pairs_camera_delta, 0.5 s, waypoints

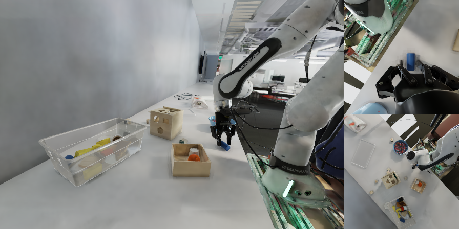R 264 148 733, 5 100 1, -94 5 -32, 55. Camera 358, 6 -96 -29

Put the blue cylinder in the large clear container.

position x=-1 y=+4 z=-6 rotation rx=-0.4 ry=+0.3 rz=+1.0 grip=+1
